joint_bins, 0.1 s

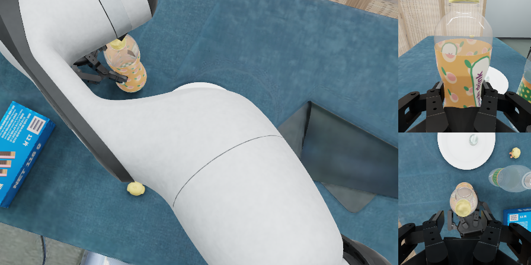R joints 26 37 24 -72 -15 107 108, 540 242 271, 1 0 -100, -97 24 -1, 56. L joints 40 42 -18 -109 -53 99 100, 537 242 117, 0 -97 -26, -100 0 3, 48. Camera 262 -6 992, 21 7 -97, 32 -95 0

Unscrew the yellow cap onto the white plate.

128 129 128 124 127 133 128 168 128 130 128 129 128 129 129 25
